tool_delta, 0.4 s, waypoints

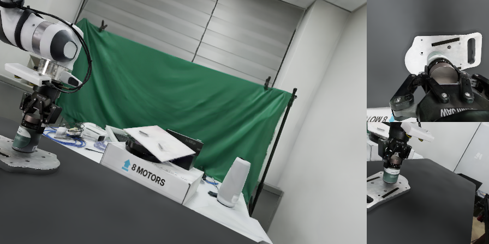R -434 214 669, -1 100 0, -97 -1 26, 63. Camera 327, 1 2 100, 93 -38 0

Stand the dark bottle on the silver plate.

R495500520501500499461
